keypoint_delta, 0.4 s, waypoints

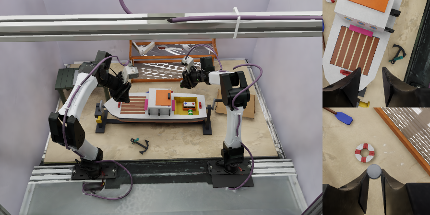R 115 1073 1111, -74 49 46, 54 2 84, 21. L -151 913 861, 68 70 22, 31 -1 -95, 36. Camera 1172, 0 75 66, 100 0 0

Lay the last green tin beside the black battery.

R455375411582575511571580462 L500500500502500495499500504
